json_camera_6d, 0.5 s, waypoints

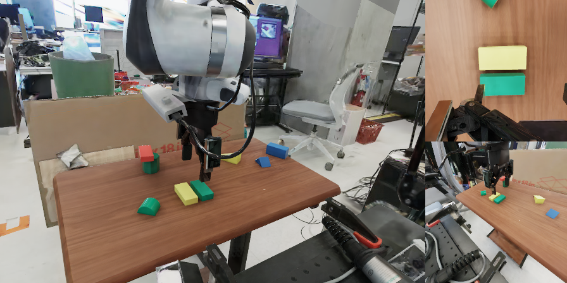R -39 62 580, -11 91 41, -48 -41 78, 84. Camera 339, 8 -91 -40
{"arm": {"position": [-0.039, 0.062, 0.580], "rotation": [-0.873, 0.114, -0.475, -0.477, -0.409, 0.778], "gripper": 0.084}}

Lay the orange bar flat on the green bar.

{"arm": {"position": [-0.143, -0.003, 0.615], "rotation": [-0.942, 0.061, -0.329, -0.325, -0.402, 0.856], "gripper": 0.084}}
